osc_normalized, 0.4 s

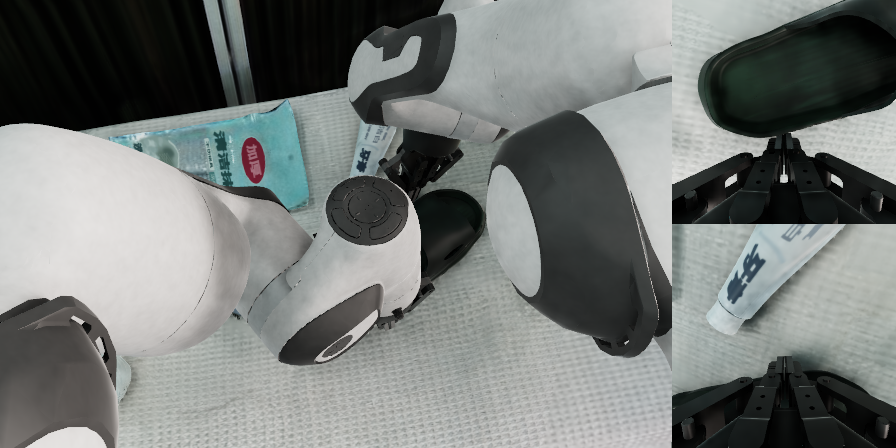R 586 -202 32, -13 21 -97, 26 -94 -24, 2. L 403 -130 38, 7 -13 -99, 22 -97 14, 1. Camera 100 -11 849, 48 -9 -87, -18 -98 0

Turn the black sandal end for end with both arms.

[-0.154, -0.089, 0.006, -0.087, 0.024, -0.429, 0.99, 0.058, 0.176, -0.001, 0.012, -0.058, -0.379, 1.00]
